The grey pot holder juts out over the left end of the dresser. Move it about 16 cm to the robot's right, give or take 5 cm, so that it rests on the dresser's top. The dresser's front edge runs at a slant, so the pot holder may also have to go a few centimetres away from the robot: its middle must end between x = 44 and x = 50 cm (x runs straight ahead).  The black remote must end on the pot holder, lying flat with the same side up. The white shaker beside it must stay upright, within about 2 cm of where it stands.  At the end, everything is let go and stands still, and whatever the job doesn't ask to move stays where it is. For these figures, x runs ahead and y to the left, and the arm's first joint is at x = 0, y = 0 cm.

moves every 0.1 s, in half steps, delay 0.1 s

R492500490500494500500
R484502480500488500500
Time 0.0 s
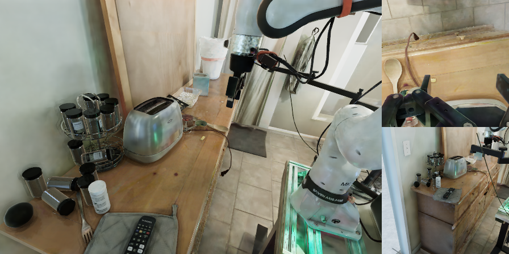C532 R542570400500600495455496411088e648489347

R465504455500476500500
R447506436500464500500
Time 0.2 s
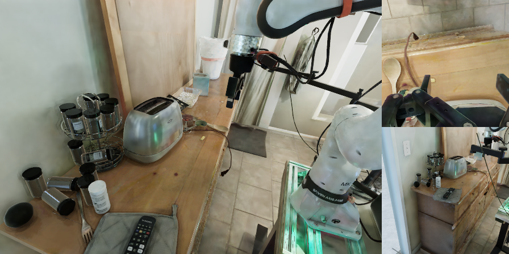C532 R541571399500600495458496409088e648489348

R424510412500450502500
R409512396499442504500
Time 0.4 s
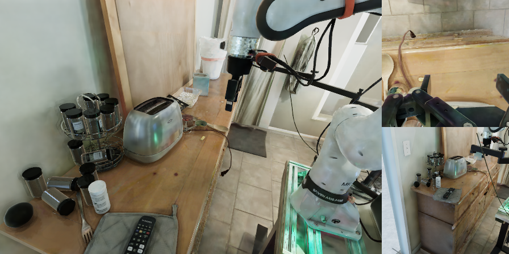C532 R538572393501600496468497405088e647488349

R399514390499436504500
R395514387500434502500
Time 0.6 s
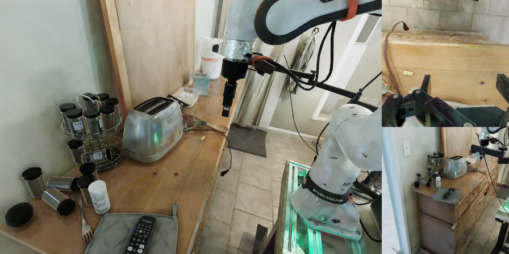C532 R533573387501600497479497402088e646487350

R393518386498432501500
R393520386498432501500
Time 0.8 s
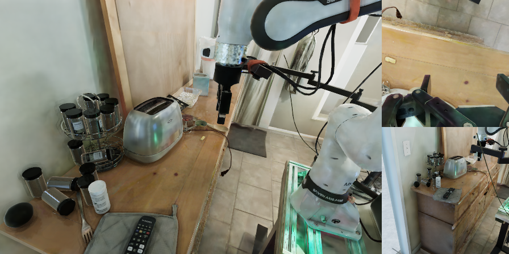C532 R525574376501600498500498400088e641486353

R393524388496432501500
R393528388498434501500
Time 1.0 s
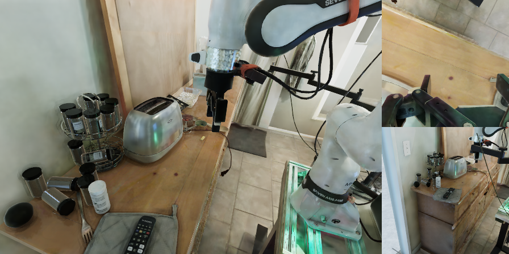C532 R520576370501600498512498401088e637485354

R393532388496434501500
R391536388498432501500
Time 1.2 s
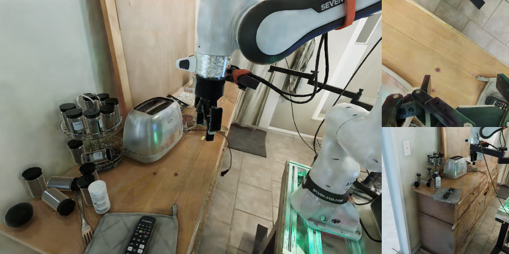C532 R512579360501600499532498405088e629484355

R393542388498432500500
R392546390498432500500
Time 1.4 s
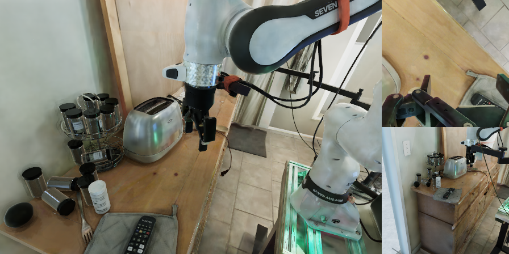C532 R506582351501600498548498412088e621484356

R393552395500432500500
R392556399500432502500
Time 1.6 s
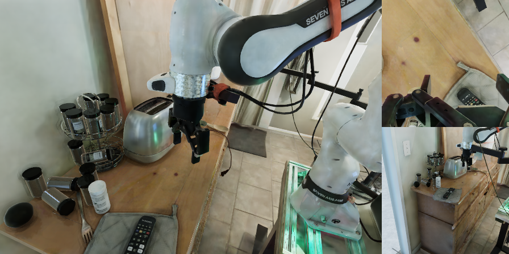C532 R499586343502600498561497421088e613485356

R394564401501432502500
R395568403501432502500
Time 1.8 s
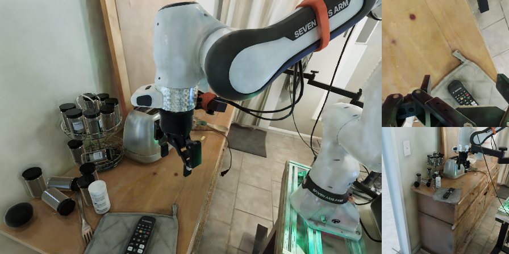C532 R493591335502600498574497432088e605486356

R404570412501436502500
R410568421501440502500
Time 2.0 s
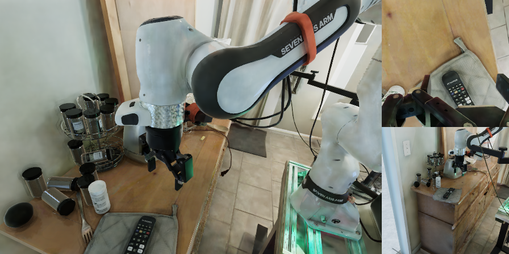C532 R488596328502600499584498445088e597488355

R423558436501450502500
R434548449501458502500
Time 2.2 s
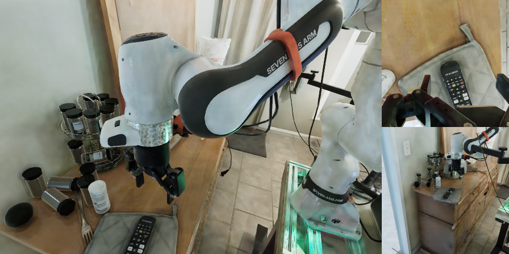C532 R483602323502600499590498457088e590491355

R447532463500468502500
R457520473500476502500
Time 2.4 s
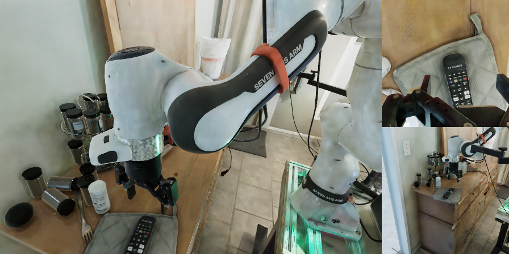C532 R480606320503600499593497464088e585494354

R467506484501484502500
R475498492501490504500
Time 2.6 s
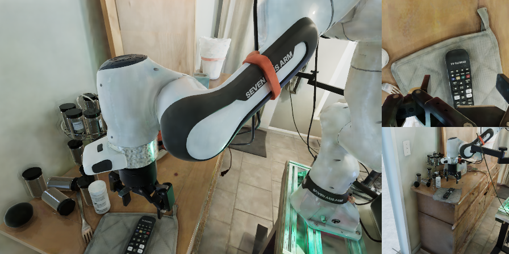C532 R478607319503600499595497468088e583495354

R481494495501494504500
R484492496501494504500
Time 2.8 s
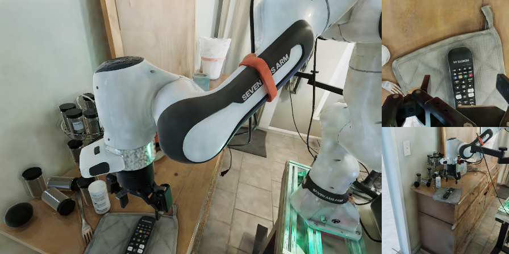C532 R478607318503600499595497469088e582495354

R486492497501496504500
R486494497
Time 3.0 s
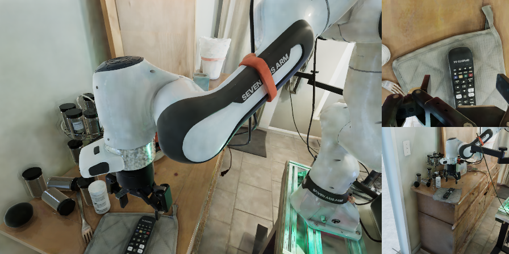C532 R478607318502600499595498469088e582495354

R488494497
R492498498
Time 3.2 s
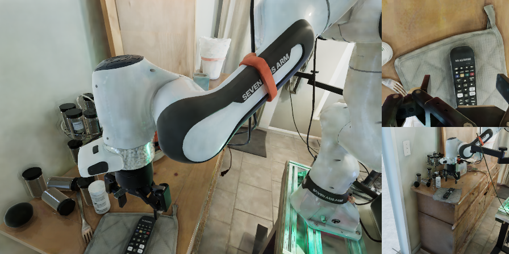C532 R477606318501600499595499470088e582495354

R494500499
hold
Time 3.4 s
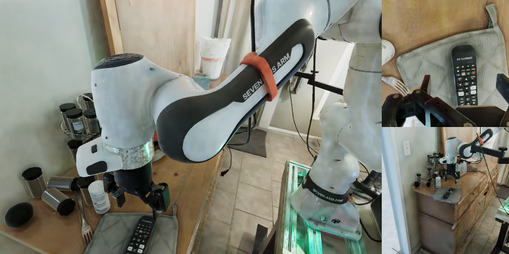C532 R476606318501600500595499470088e582495354

hold
hold
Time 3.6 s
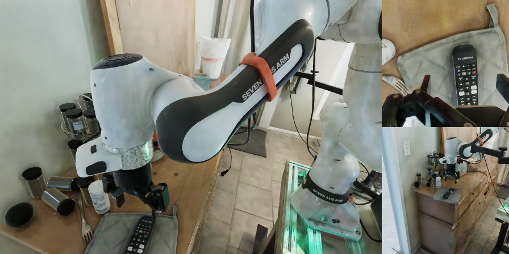C532 R476606318501600500595499470088e582495354

hold
hold
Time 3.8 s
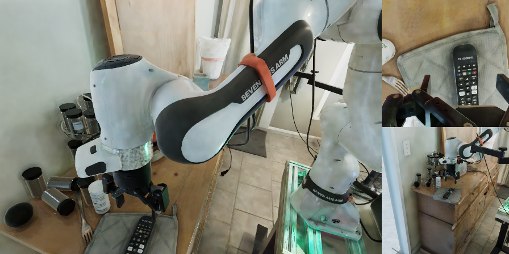C532 R476607318501600499595499470088e581496354

hold
R508512500
R517524498
R523546497
R527564498
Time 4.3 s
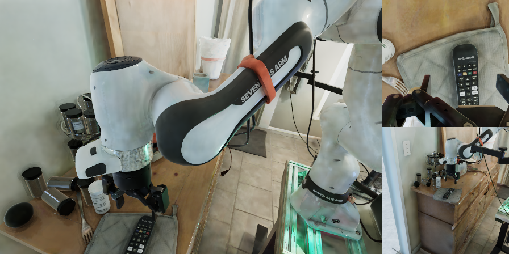C532 R476609317501600499596499471088e581496354

R525576500
R520580503
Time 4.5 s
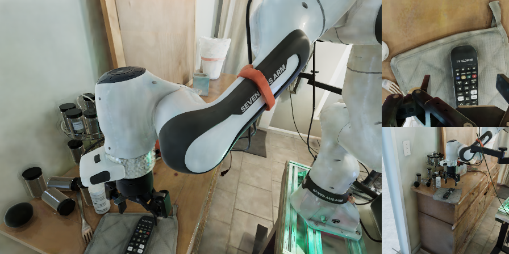C532 R478614317501600499596499472088e580497354

R514572503
R511564505
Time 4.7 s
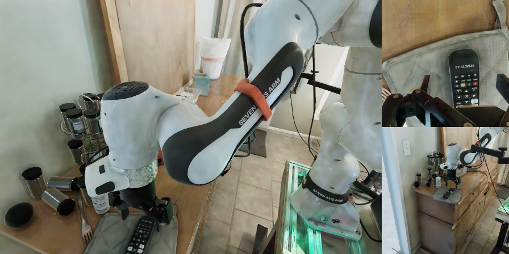C532 R478620317501600499596499473088e578498354

R509552506
R509546506
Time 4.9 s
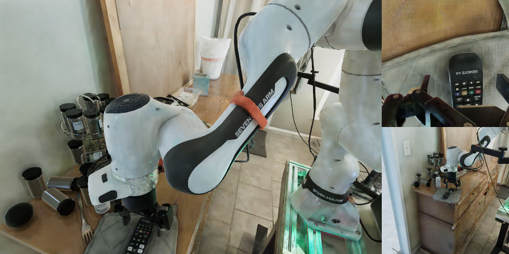C532 R478624317501600499596498473088e576499354

R513542505
R516540502502506500500
